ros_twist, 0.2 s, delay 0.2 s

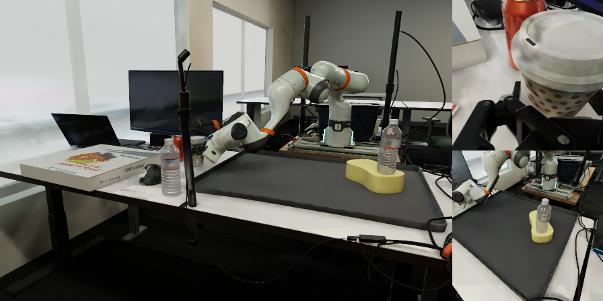R 567 -564 53, -42 -81 -42, -89 46 0, 79. Camera 1816 165 409, -88 -41 -23, -42 91 0

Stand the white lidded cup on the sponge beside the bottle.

twist: {linear: {x: 0.019, y: 0.122, z: 0.156}, angular: {x: -0.01, y: 0.01, z: 0.01}}
gripper: {position: 0.079}
